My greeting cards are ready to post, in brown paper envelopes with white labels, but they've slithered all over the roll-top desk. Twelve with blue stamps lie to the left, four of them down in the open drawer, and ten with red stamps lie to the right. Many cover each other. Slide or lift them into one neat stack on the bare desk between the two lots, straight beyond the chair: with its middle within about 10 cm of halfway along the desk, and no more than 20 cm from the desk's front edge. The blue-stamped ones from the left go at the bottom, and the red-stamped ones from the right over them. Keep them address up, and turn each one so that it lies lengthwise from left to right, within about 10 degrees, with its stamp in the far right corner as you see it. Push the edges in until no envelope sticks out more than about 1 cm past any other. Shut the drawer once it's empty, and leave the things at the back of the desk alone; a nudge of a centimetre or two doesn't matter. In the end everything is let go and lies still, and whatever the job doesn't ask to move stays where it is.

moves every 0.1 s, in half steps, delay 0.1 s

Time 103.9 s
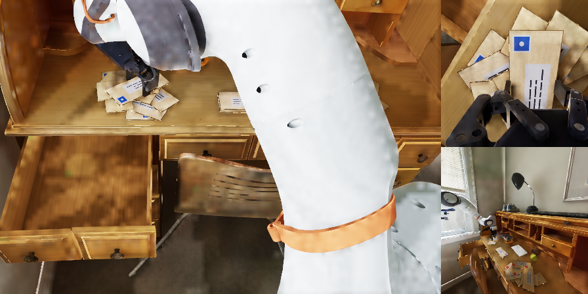C549 R466670444496600501431496573069e508547347

R527436497497500492490
R529446497497500492490
R518476498
R506494498
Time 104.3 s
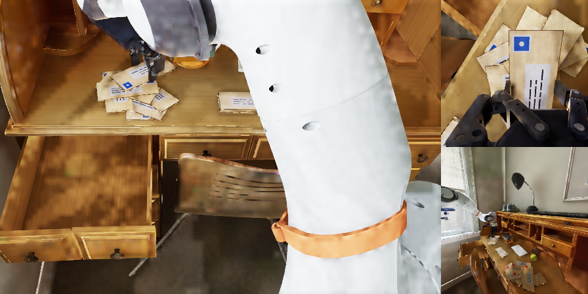C549 R471658444499600499431500573069e509541344

hold
hold
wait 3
R500500500500452500490
R500500500500406500490
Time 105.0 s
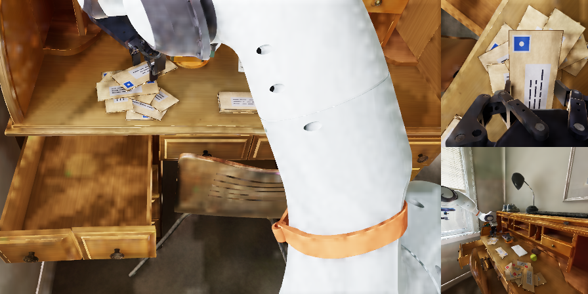C549 R471658444501600499426501567069e510540344

R500500500499394503490
R503498501499394503490
R523500499498426501490
R545502499498456501490
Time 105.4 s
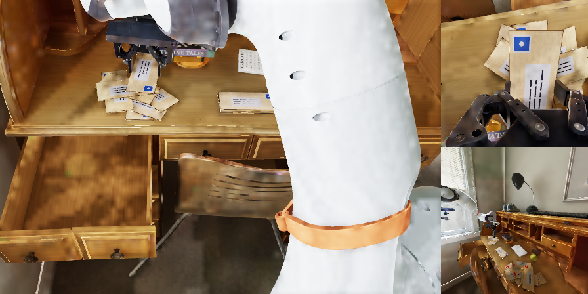C549 R472658444501600499400501494069e515539346

R560502500500462500490
R555502496501462502490
R553502496499462503490
R555504496499462503490
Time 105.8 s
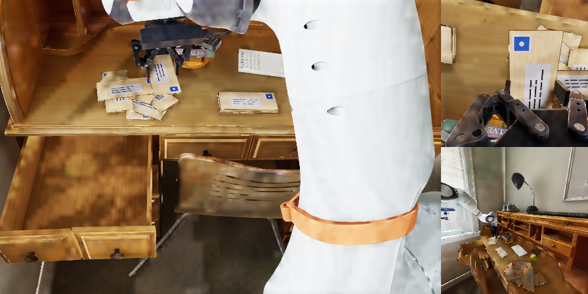C549 R483659444501600500405501470069e520536347

R558502500500462500490
R554502497500462500490
R551502497498462501490
R558502500499462503490
